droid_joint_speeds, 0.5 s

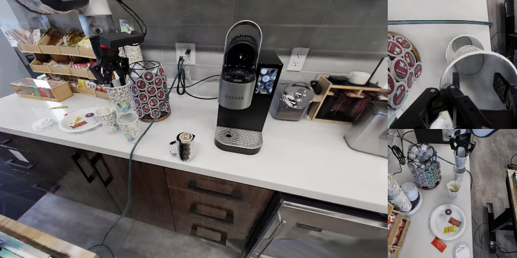R joints -17 -1 0 -124 0 124 -98, 513 -154 249, 0 0 -100, -99 16 0, 49. Camera 68 -581 473, 76 24 -60, 29 -96 -1

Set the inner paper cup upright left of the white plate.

[0.11, -0.23, 0.16, -0.14, 0.03, -0.07, 0.03, 0.45]
